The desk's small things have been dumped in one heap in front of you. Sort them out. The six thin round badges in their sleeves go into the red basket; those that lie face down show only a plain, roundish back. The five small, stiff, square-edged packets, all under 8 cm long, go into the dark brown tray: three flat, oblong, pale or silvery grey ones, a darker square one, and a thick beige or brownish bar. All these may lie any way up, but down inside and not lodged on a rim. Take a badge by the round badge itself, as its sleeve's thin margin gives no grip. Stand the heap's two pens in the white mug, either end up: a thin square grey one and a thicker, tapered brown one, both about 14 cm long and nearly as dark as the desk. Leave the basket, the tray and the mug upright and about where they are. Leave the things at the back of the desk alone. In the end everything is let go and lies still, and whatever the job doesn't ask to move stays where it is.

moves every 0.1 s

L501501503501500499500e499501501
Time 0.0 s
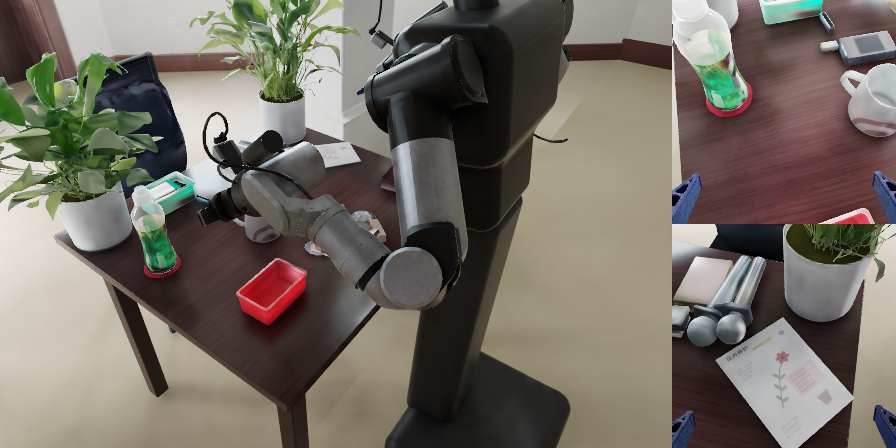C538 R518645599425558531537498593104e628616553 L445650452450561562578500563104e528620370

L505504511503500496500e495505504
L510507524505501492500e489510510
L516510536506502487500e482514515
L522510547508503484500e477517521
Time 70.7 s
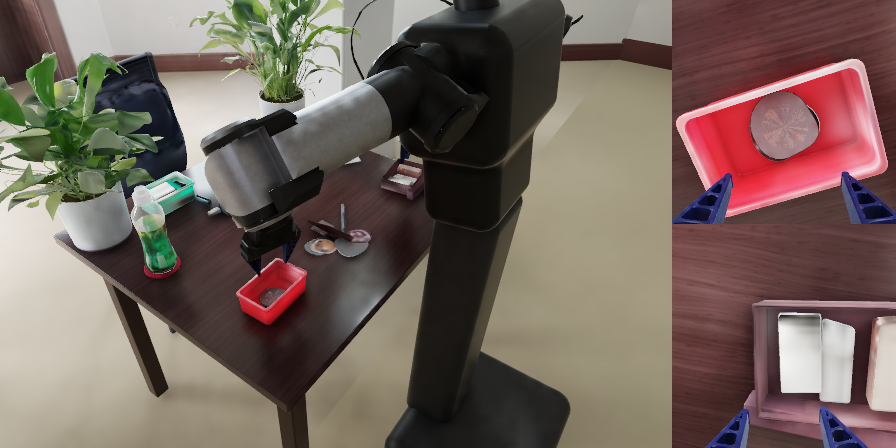C538 R549688564479597492544517588042e614582577 L465687447490598514579499562066e473585383

L506503516500511499500e495510511
L509504524499516499500e492515518
L513504530499520499500e490517524
L516504536500524498500e489517529
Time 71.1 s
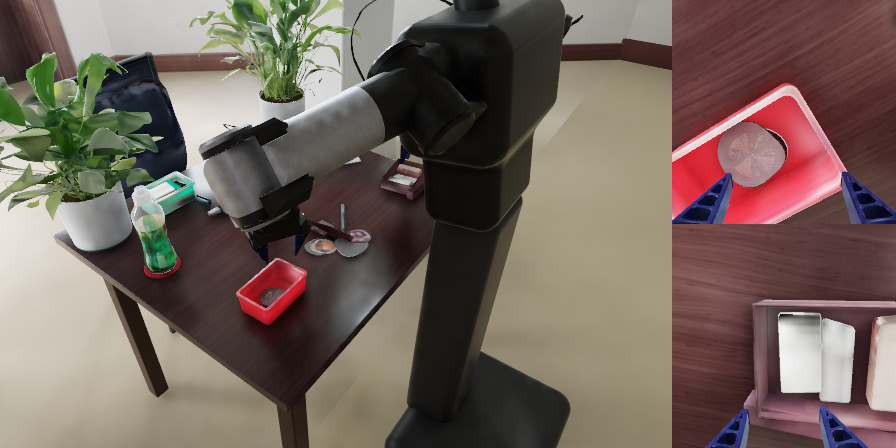C538 R549688564479598492544517588042e614582577 L470688458495599516592498539066e470591391

L518503538499528498500e489517535
L520501541498532500500e489515541
L522499542498534501500e490512546
L523497539498536501500e492508548
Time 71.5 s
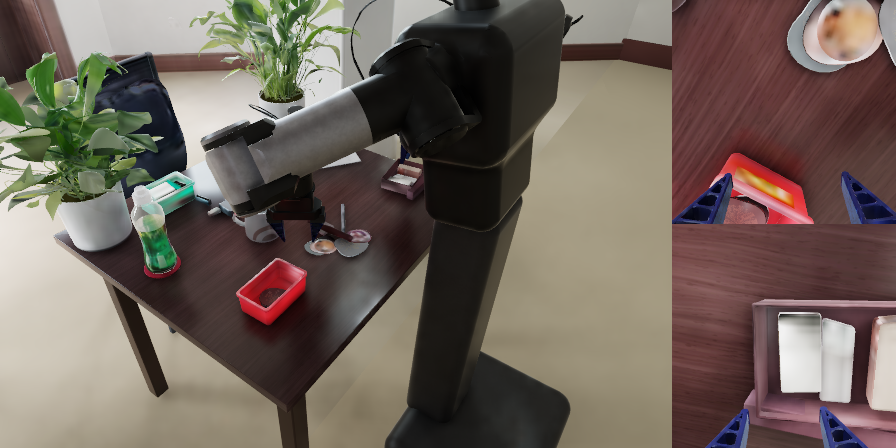C538 R549689564479598492544517588042e614582577 L479688475503599514600498492066e466597408

L522495536497536502500e494504549
L521494533496536503500e497501550
L518493529496535504500e499498548
L515493523496531504500e501495543
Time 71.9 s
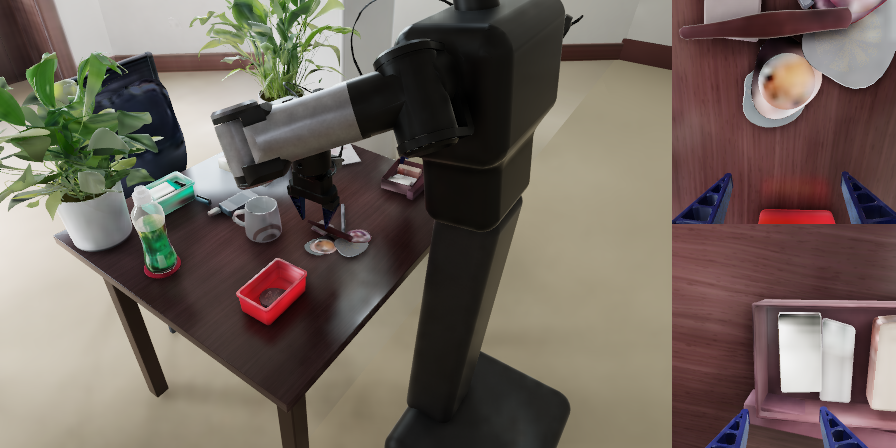C538 R549689564479598492544517588042e614582577 L488686488505600506582500443066e465597427

L512494518496527504500e503494537
L509494514496523504500e504494531
L506495510497517504500e504495523
L502497506498509503500e502497514
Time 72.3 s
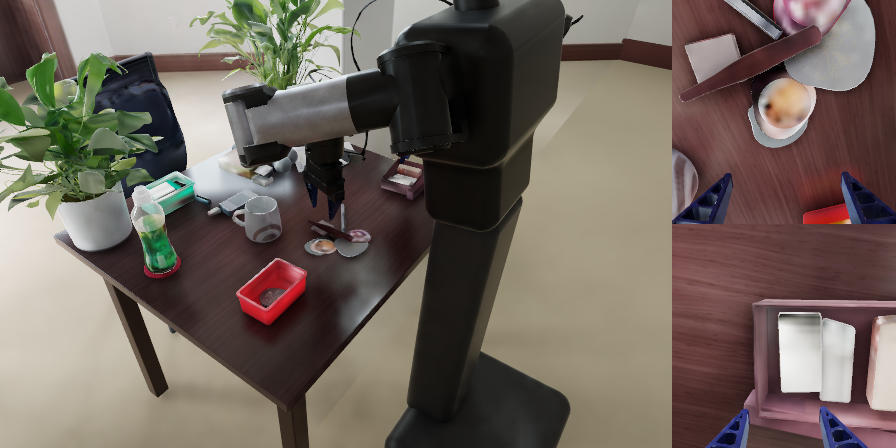C538 R549689564479598492544517588042e614582577 L492683494501600501562500421066e466595439

L500500501499503501500e501498505
hold
hold
hold
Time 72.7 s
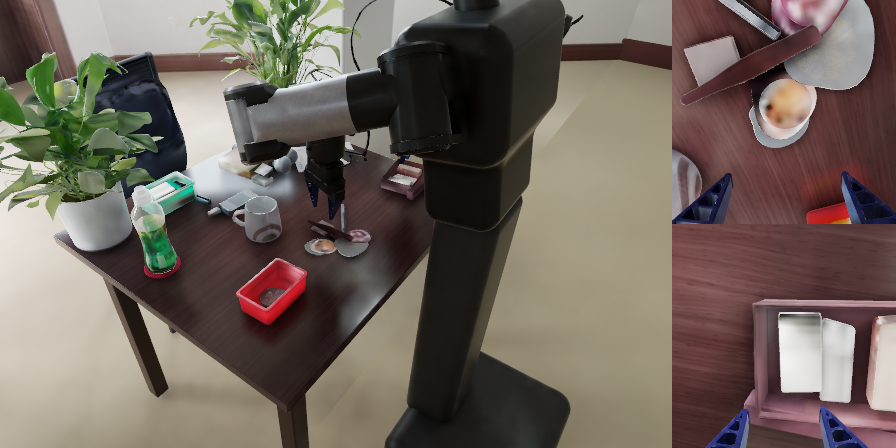C538 R549689564479598492544517588042e614582577 L492683494500600500560500420066e466596439

hold
L500508501500501498500e501503499
L502526503502503494500e503513494
L504548502504505490500e506524488
L502559497505505490500e509529485
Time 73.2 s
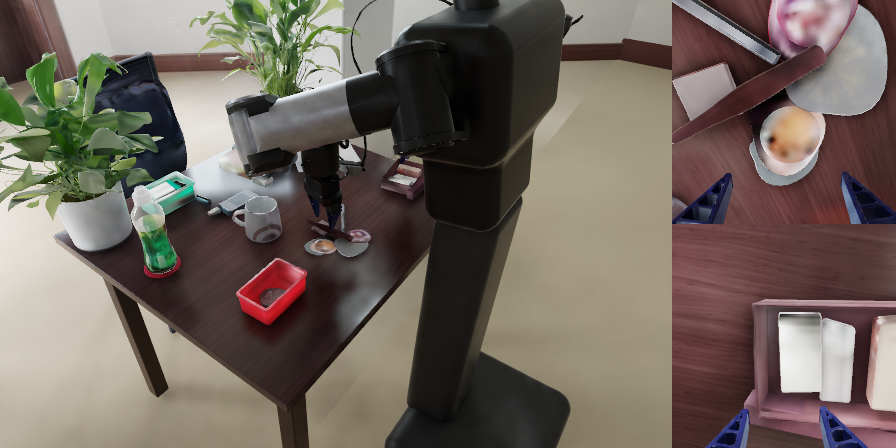C538 R549689564479598492544517588042e614582577 L493696496510599505555499416066e467600437

L498556494505504493500e510527485
L498539493503503496500e508519490
L499517495e504509496
L500504498
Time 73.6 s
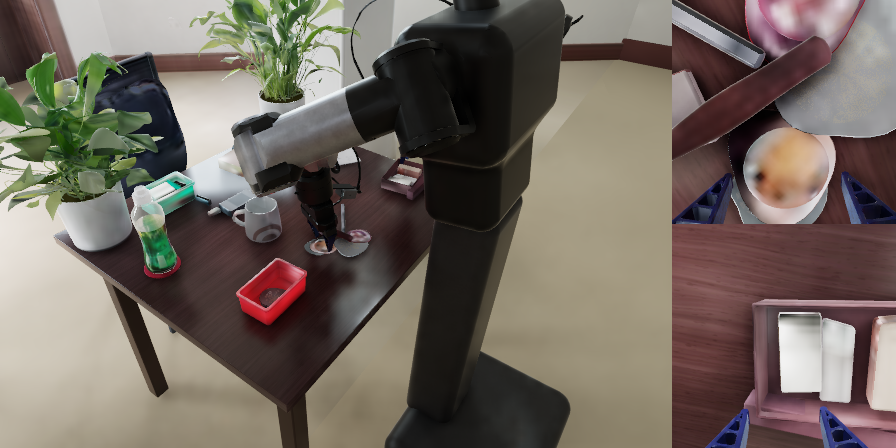C538 R549689564479598492544517588042e614582577 L492709494515598509551500414066e470607433

hold
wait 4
L500502501
L500504500
L500505500
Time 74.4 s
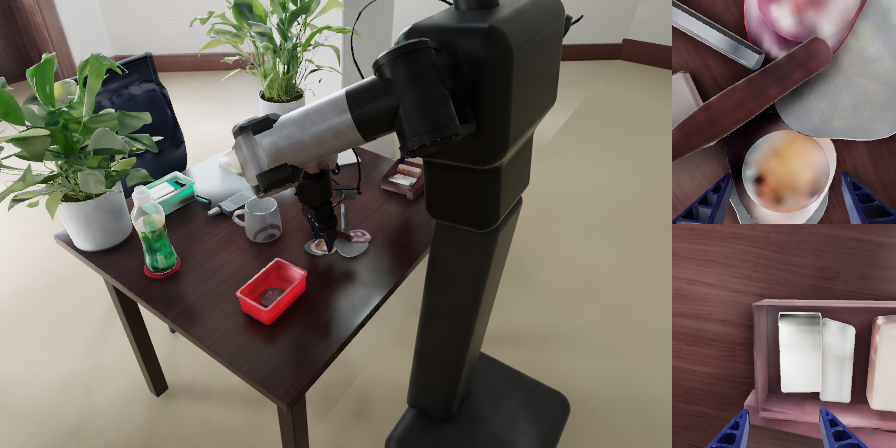C538 R549689564479598492544517588042e614582577 L492710494515598509552500414066e470608433

L500505499
L500505499
L500504498
L500502499
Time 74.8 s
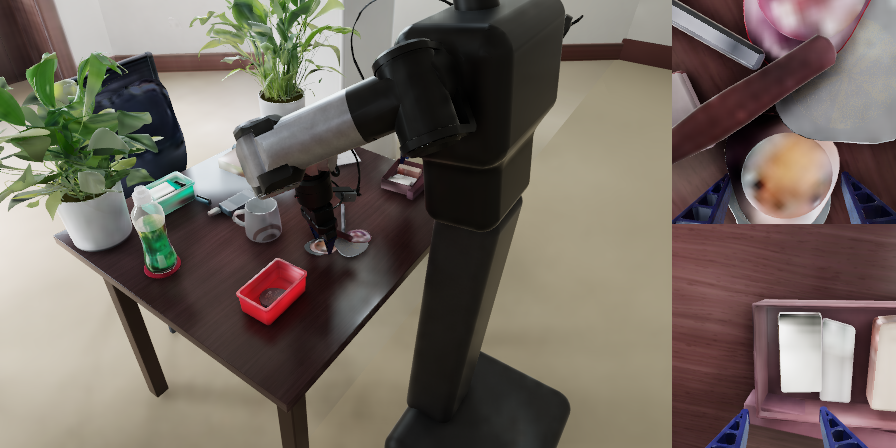C538 R549689564479598492544517588042e614582577 L492711494515598509552500414066e471608433

hold
hold
L500501499500500500469
L500501499500500500469
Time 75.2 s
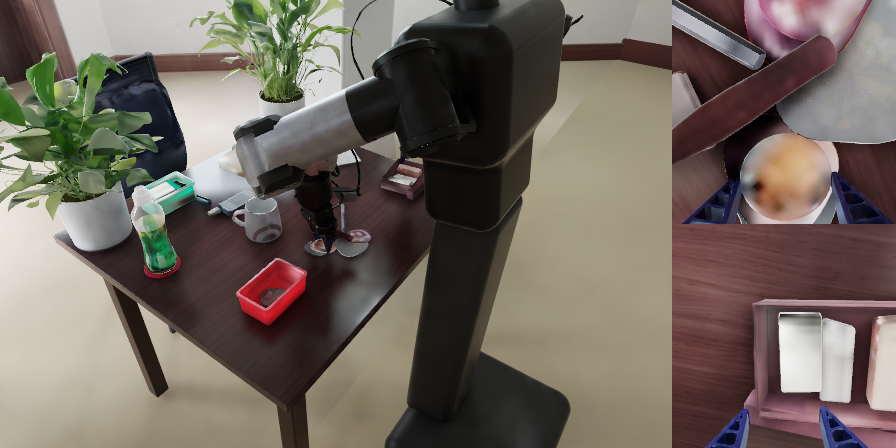C538 R549689564479598492544517588042e614582577 L492711494515598509552500414054e471608433

L501501499499500500481
L501501499499500500483
L500501499500500500483
L500501498500500500483
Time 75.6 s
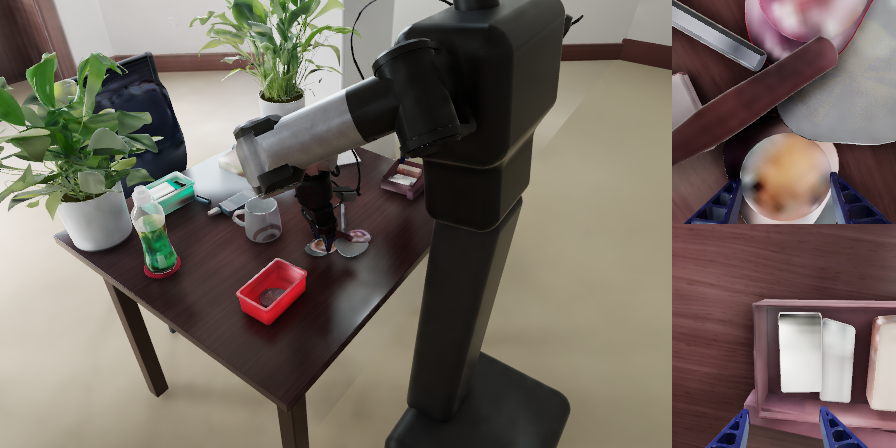C538 R549689564479598492544517588042e614582577 L492711494515598509552500414053e470608433

L494496497
L487491496
L487470495
L492452494
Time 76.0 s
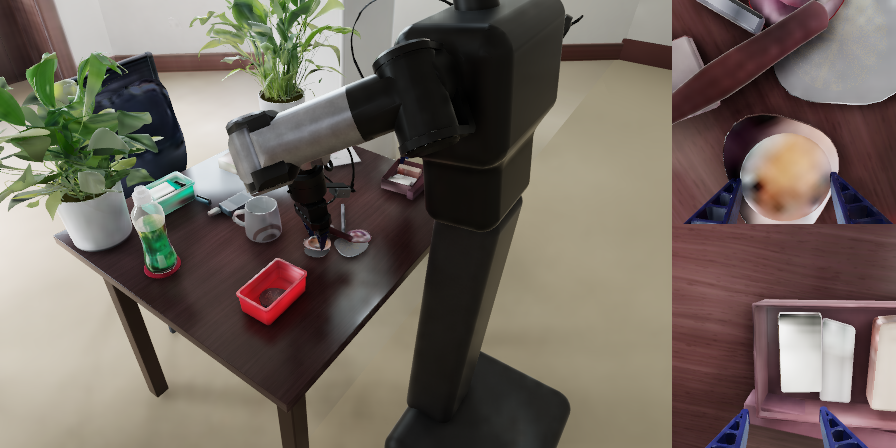C538 R549688564479598492544517588042e614582577 L488704491515598508552499415053e468603430

L495444494
L496445493
L497467497
L499488501
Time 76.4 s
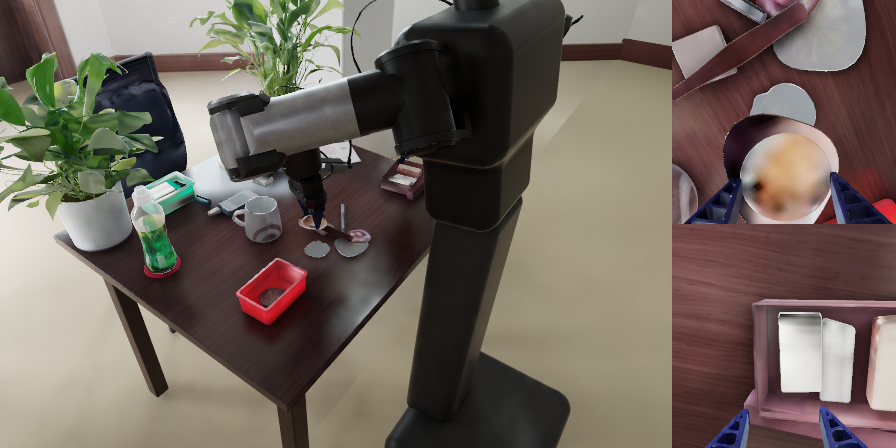C538 R549688564479598492544517588042e614582577 L486687489515598509552500414053e463594425

L501498500
L501499500
hold
L501499500500498500490e500500499
L500500499500495499490e500502496
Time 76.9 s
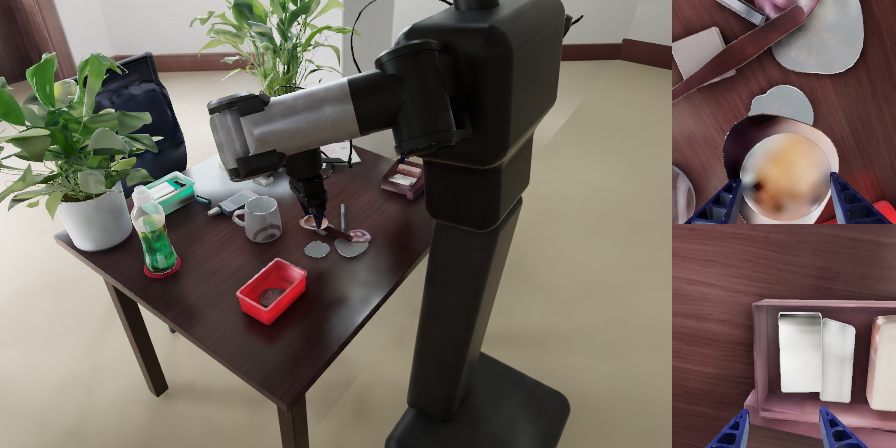C538 R549688564479598492544517588042e614582577 L486687489515598509553499415053e463594424

L499501496501490499490e501505489
L498502492500484498490e502508483
L498502489500480497490e503509479
L495502487500476497490e505509474
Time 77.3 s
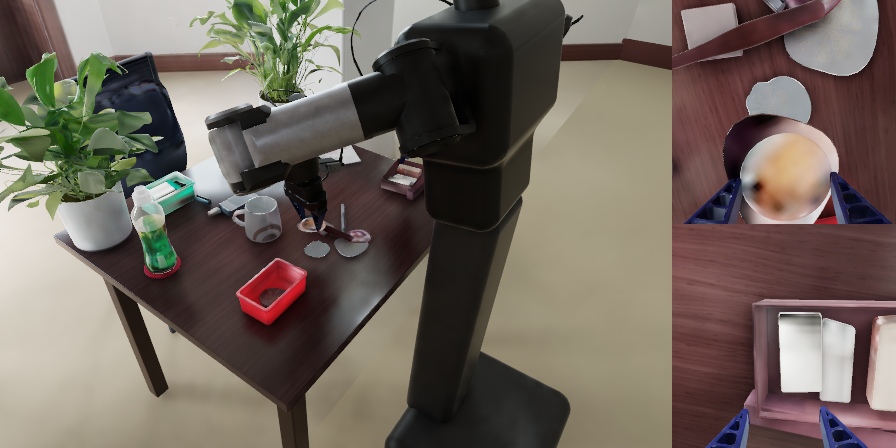C538 R549688564479598492544517588042e614582577 L485687486515598513572498431053e464596417

L494503483500473496490e506510471
L492502480500470496490e508509468
L489502477499468497490e510507466
L487502475498467498490e511506467
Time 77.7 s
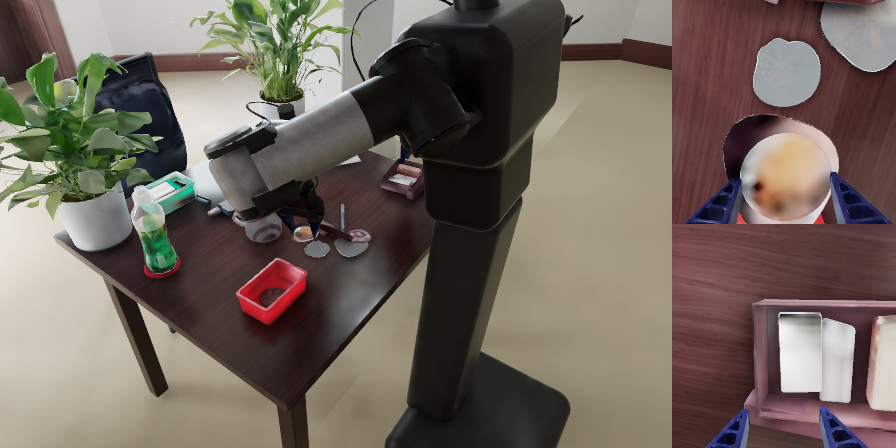C538 R549688564479598492544517588042e614582577 L480688477512597519595494469053e468599404

L485502472498467499490e512503466
L484501469498467500490e513500466
L483499467498467500490e514498467
L483498466498469500490e514496469
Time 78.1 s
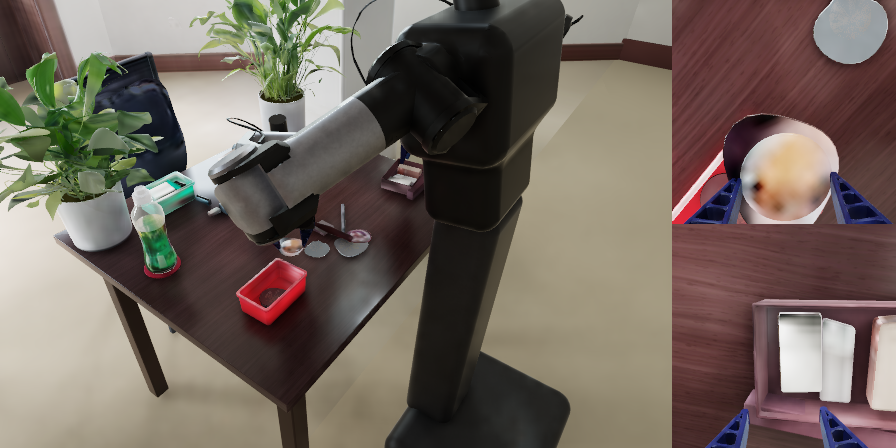C538 R549688564479598492544517588042e614582577 L473688465503598520598494517053e473599392

L483498466498471501490e513494472
L485498468498474502490e512493476
L487497471498477503490e511493480
L489496474498480503490e510493483
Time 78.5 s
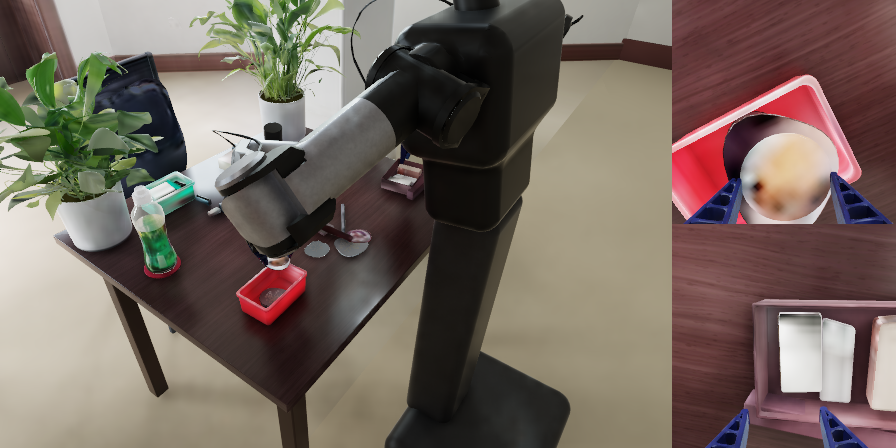C538 R549688564479598492544517588042e614582577 L467687452493598516585498552053e478596382

L492497479498485502490e508494487
L494498485499489501490e505495491
L496498491500493501490e504497494
L498499496e502499497
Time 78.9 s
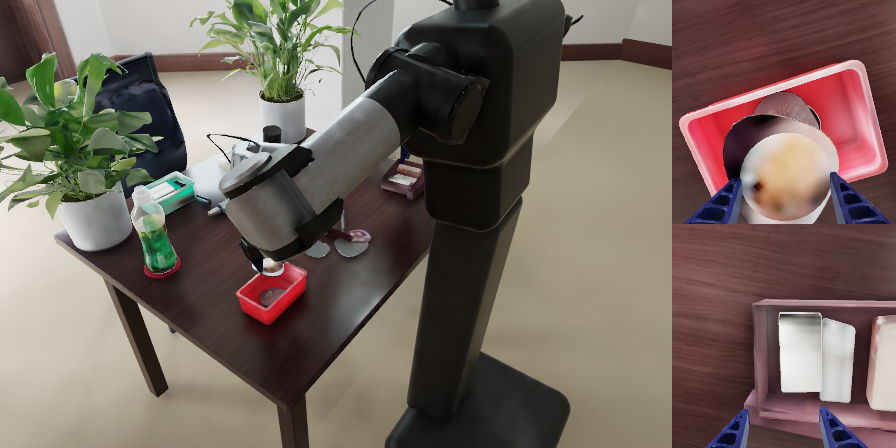C538 R549688564479598492544517588042e614582577 L464686447489598514578500563053e480595379

hold
hold
hold
hold
L498512501e502508502
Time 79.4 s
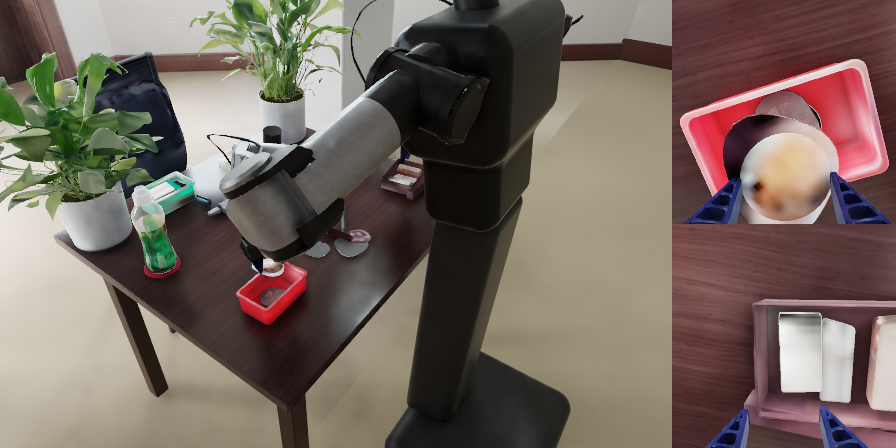C538 R549688564479598492544517588042e614582577 L464687447488598514578500563053e480596379

L497538502500497500490e506526507
L501560499500496499490e511538512
L505553496499498499490e511531510
L504527494e506515505
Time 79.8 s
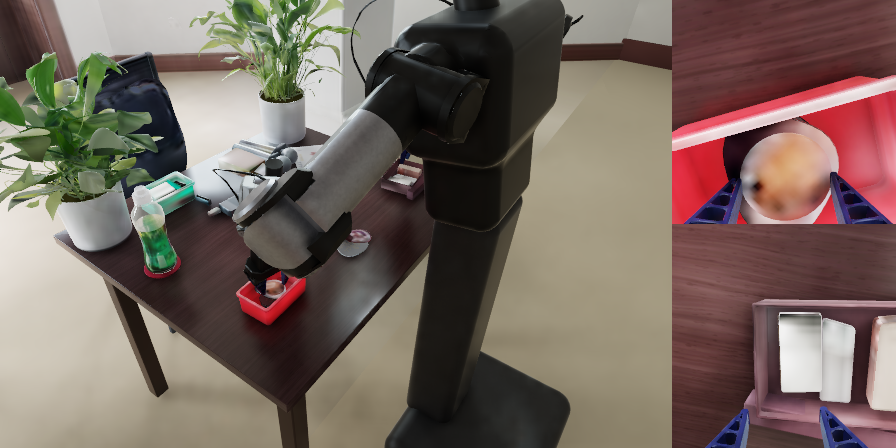C538 R549688564479598492544517588042e614582577 L464704447488598514576500565053e483606382

L501507498
hold
hold
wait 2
L500500499500500500514
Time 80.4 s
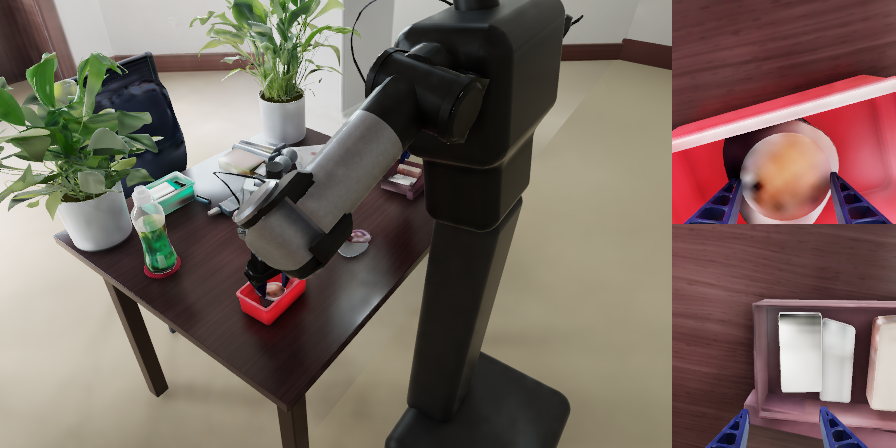C538 R549688564479598492544517588042e614582577 L464705447488598514576500566054e484607382

L500499499500500500509
L500498500500500500506
L500496501
L500479501
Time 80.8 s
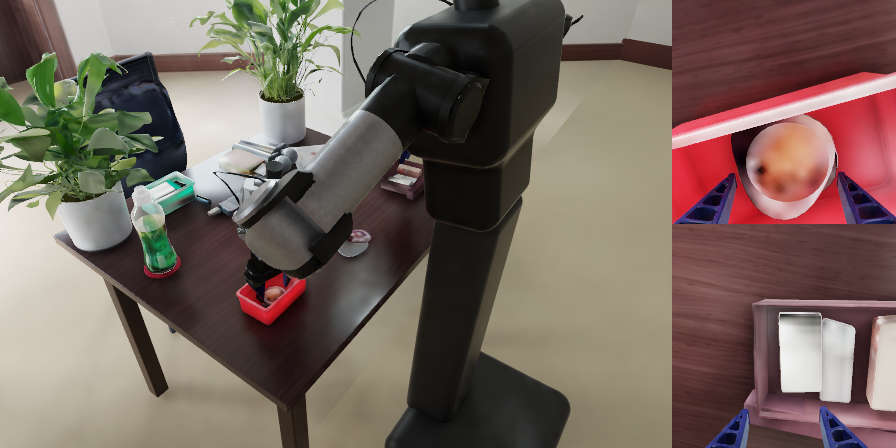C538 R549688564479598492544517588042e614582577 L464704446488598513575500566062e483605381

L500462501
L499454503
L499454504
L499472503
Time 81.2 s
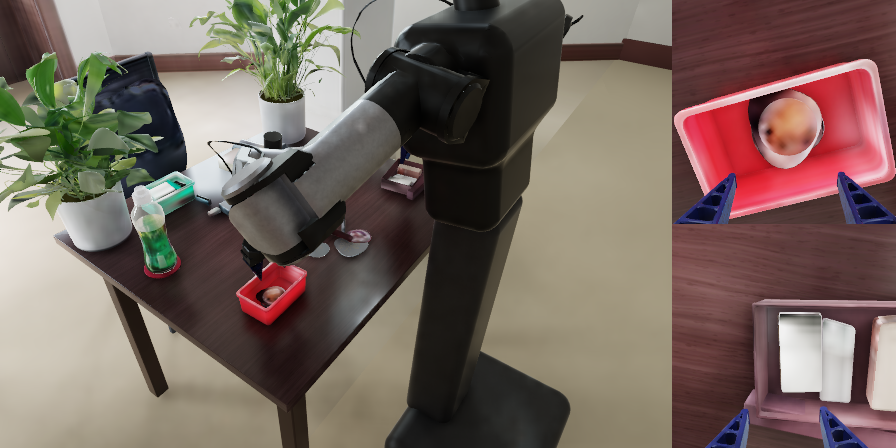C538 R549688564479598492544517588042e614582577 L464688446488598513575500566062e480597379

L499490503
hold
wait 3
L501501505500499499500e498505505
L505504519500498497500e495516516
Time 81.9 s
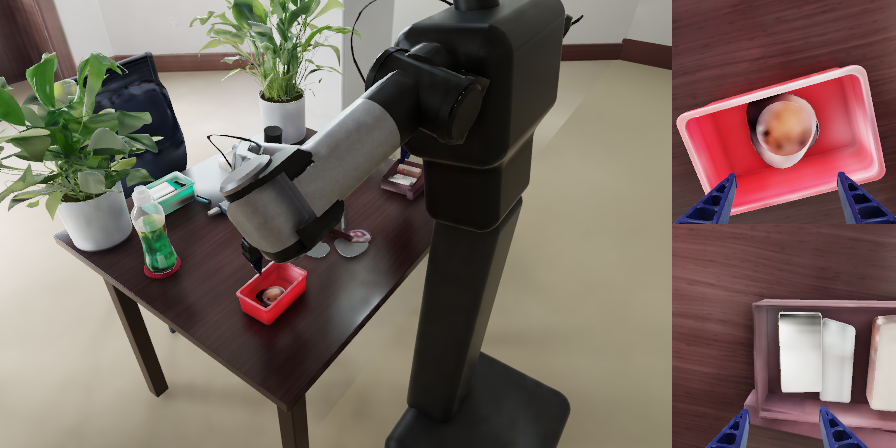C538 R549688564479598492544517588042e614582577 L465687448489599513575499566062e479598381

L512508538500498495500e490529533
L519508555499500493500e487535551
L527504566497504493500e486535567
L532497570495507494500e488527578
